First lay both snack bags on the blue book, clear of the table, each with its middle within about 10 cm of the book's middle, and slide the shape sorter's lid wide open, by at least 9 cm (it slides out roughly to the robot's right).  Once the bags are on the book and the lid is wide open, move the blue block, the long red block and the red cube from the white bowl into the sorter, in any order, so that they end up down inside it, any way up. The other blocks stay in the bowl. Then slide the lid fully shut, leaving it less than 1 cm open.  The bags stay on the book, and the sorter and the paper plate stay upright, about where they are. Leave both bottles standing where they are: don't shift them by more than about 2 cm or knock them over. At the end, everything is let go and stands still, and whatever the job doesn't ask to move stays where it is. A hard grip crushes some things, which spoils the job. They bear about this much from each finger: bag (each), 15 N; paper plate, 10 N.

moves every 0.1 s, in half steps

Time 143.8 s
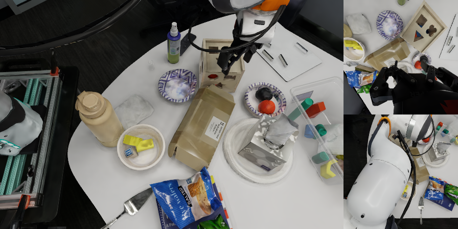C563 R547629355500600498583501556083e436531325

R486498501506496502508
R487498500504496501500
R490498497
R491496498
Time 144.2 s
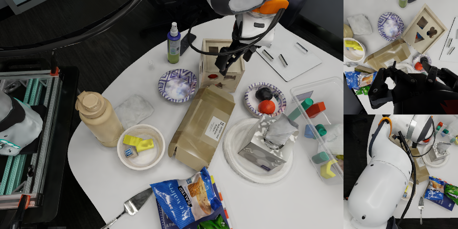C563 R546630355499600500582501558087e435530325

R496494499
R499496502
hold
hold
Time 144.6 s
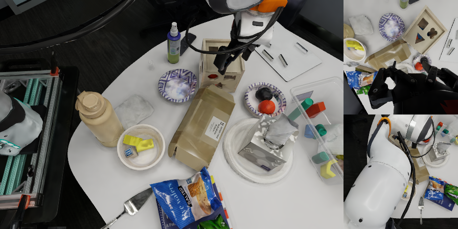C563 R545629355499600500581501558087e434529325

R504502501
R504502498
R504502498
hold
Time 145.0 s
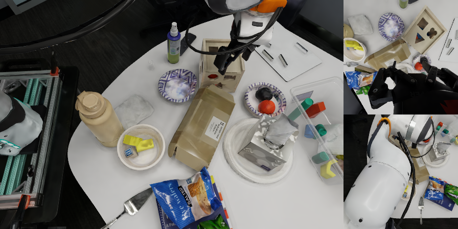C563 R545629355500600500581500558087e434529325

hold
hold
hold
hold
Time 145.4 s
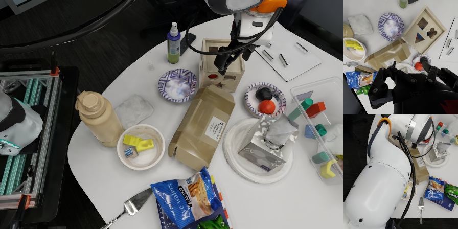C563 R546629355500600500581500558087e434529325

hold
hold
hold
hold
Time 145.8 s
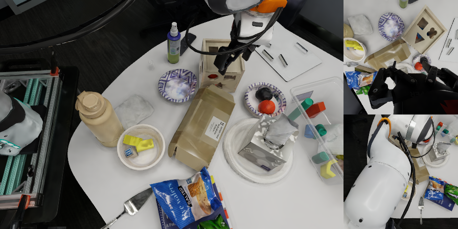C563 R546629355500600500581500558087e434529325

hold
hold
hold
hold
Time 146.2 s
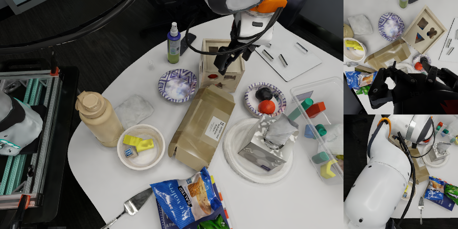C563 R546629355500600500581500558087e434529325

done
